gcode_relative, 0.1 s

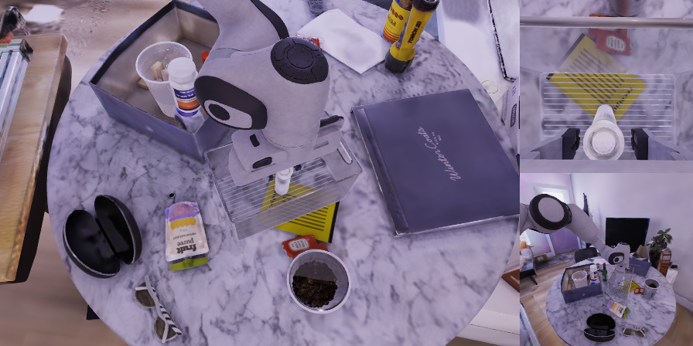R 659 -136 90, -1 0 -100, -95 -32 1, 49. Camera 593 -433 670, 3 45 -89, 100 -7 0

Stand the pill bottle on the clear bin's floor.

G91 G1 X-0.8 Y0.2 Z2.0 A-0.1 B-0.2 C0.0 S49.7
